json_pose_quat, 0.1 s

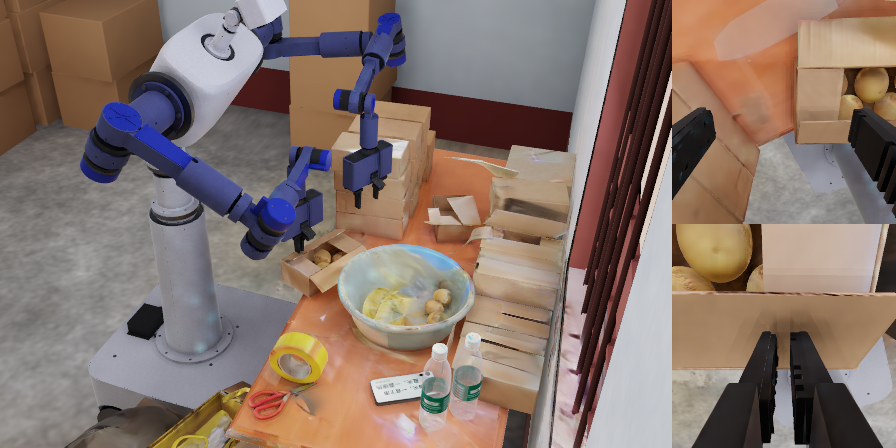R 270 -37 102, 1 0 -100, -42 -91 0, 6. L 418 93 213, 0 0 -100, -44 -90 0, 61. Camera 923 -1533 1293, -28 78 -56, 94 34 0
{"right": {"position": [0.270, -0.037, 0.102], "rotation": [0.002, -0.976, 0.217, -0.002], "gripper": 0.006}, "left": {"position": [0.418, 0.093, 0.213], "rotation": [0.000, 0.974, -0.227, -0.002], "gripper": 0.061}}

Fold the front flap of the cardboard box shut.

{"right": {"position": [0.273, -0.039, 0.094], "rotation": [0.001, -0.976, 0.217, -0.003], "gripper": 0.005}, "left": {"position": [0.419, 0.093, 0.213], "gripper": 0.062}}
